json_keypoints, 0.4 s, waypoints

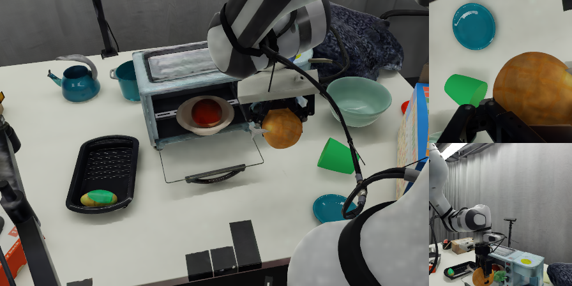R 469 -16 177, -9 -17 -98, 24 95 -19, 71. Camera -109 197 722, 72 -9 -69, -15 -99 -4
{"arm": {"points": [480.1, 4.2, 294.6, 457.8, -59.6, 185.4, 480.1, 27.3, 168.3]}}

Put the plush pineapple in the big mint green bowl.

{"arm": {"points": [517.6, -116.3, 292.4, 519.7, -186.7, 191.8, 546.8, -145.4, 176.8]}}
